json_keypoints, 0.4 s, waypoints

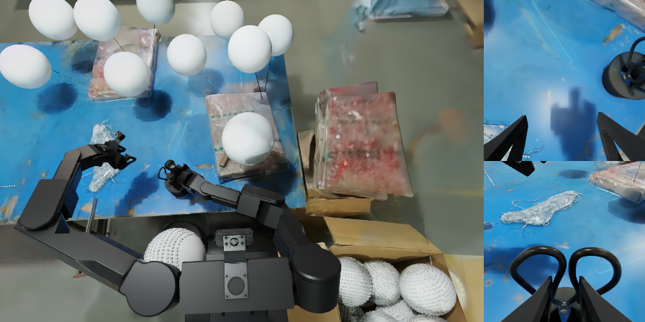R 464 287 155, 53 76 -38, 82 -57 0, 26. L 516 441 224, 42 -41 -81, -69 -72 0, 67. Camera -24 -21 1209, 44 -1 -90, -4 -100 -1
{"right": {"points": [400.4, 195.1, 200.1, 444.7, 299.6, 154.9, 482.5, 273.6, 155.1]}, "left": {"points": [465.3, 489.5, 321.2, 485.7, 409.2, 224.2, 546.0, 471.8, 223.9]}}

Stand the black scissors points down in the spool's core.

{"right": {"points": [400.7, 195.1, 200.3, 440.7, 302.6, 155.4, 487.0, 270.7, 155.4]}, "left": {"points": [465.2, 489.4, 321.0, 485.2, 408.5, 224.0, 546.3, 472.0, 223.7]}}
